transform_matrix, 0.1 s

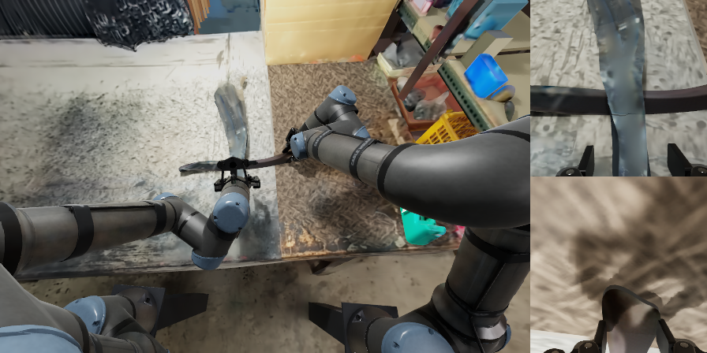R 578 -92 19, -17 47 -87, -94 -34 0, 46. L 435 78 82, 65 11 -75, 16 -99 -1, 65. Camera 103 -35 761, 45 3 -89, 7 -100 0
right matrix: 0.290 -0.942 -0.169 0.578 -0.816 -0.335 0.472 -0.092 -0.501 0.001 -0.866 0.019; gripper: 0.046
left matrix: 0.746 0.158 0.648 0.435 0.114 -0.987 0.109 0.078 0.657 -0.007 -0.754 0.082; gripper: 0.065

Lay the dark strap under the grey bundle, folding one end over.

right matrix: 0.290 -0.942 -0.169 0.578 -0.816 -0.336 0.471 -0.091 -0.501 0.001 -0.866 0.020; gripper: 0.005
left matrix: 0.745 0.160 0.648 0.436 0.117 -0.987 0.109 0.077 0.657 -0.005 -0.754 0.093
